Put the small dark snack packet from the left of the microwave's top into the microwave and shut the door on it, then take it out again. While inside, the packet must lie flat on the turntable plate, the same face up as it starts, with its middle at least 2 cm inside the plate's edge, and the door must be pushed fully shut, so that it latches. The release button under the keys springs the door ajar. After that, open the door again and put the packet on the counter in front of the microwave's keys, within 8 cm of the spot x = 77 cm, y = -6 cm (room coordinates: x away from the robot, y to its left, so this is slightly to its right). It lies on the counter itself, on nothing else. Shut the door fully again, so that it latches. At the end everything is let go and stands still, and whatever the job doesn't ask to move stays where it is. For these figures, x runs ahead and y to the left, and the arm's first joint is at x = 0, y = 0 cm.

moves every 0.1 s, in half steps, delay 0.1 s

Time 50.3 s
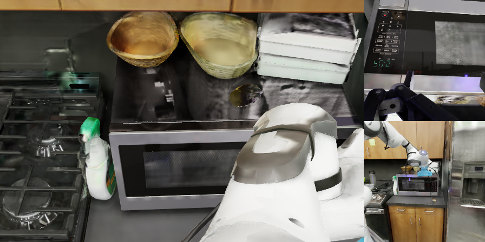C545 R557658376493570571401500490089e497568245

hold
hold
hold
hold
hold
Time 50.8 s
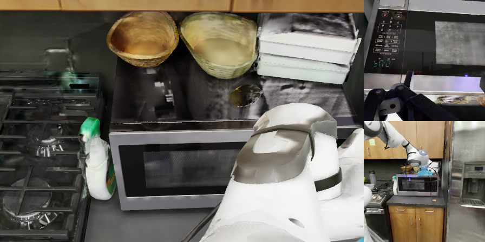C545 R557658376493570571401500490089e497568245

done
